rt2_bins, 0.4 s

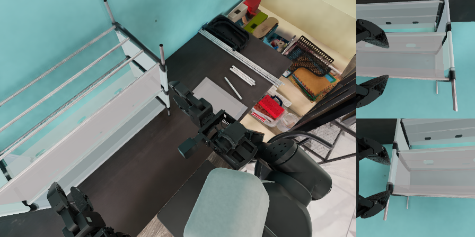R 430 -189 446, 96 -8 -26, 26 -1 97, 66. L 435 243 448, 97 -2 -26, 26 0 97, 66. Camera 206 16 996, 24 -25 -94, -72 -69 0

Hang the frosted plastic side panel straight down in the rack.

1 128 128 128 128 128 128 72 128 128 128 128 128 128 72
